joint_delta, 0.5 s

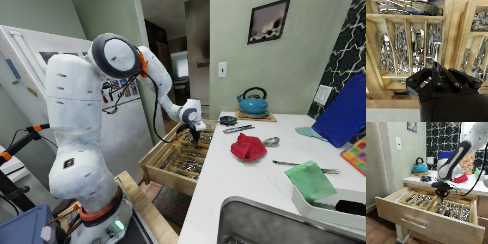R joints -8 17 4 -128 -3 145 69, 544 -41 -91, -1 -1 -100, 95 31 -1, 11. Camera 42 -438 396, 64 65 -41, 68 -73 -10

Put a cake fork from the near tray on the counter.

R498493503493508499494489
